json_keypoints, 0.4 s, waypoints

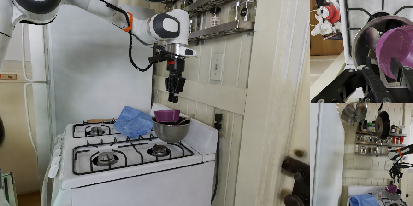R 628 -112 240, -7 -4 -100, 33 94 -7, 35. Camera 74 -656 361, 63 75 -18, 77 -64 4
{"arm": {"points": [636.9, -106.9, 359.2, 618.9, -137.8, 241.4, 637.1, -86.3, 237.8]}}

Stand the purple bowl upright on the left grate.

{"arm": {"points": [640.1, -112.4, 306.5, 622.2, -143.3, 188.7, 640.4, -91.7, 185.1]}}
